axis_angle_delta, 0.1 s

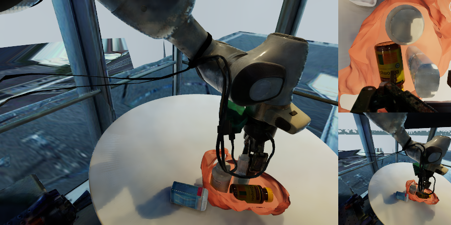R 610 -300 98, 0 0 -100, 86 52 0, 75. Camera 160 -393 517, 64 56 -53, 66 -75 1

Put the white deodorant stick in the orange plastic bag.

position: -0.1 0.0 0.3; rotation: -0.14 0.47 0.87 0.1; gripper: 7.6
